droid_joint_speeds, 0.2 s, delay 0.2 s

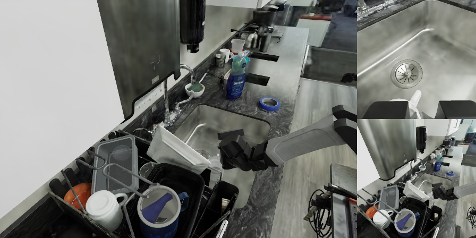R joints 1 134 84 7 36 31, 542 -70 125, 59 -57 -57, -71 -71 -2, 7. Camera 420 497 784, 40 -68 -61, -87 -49 -2

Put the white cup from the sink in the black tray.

[0.03, -0.52, 0.12, -0.46, -0.20, -0.25, 0.98]
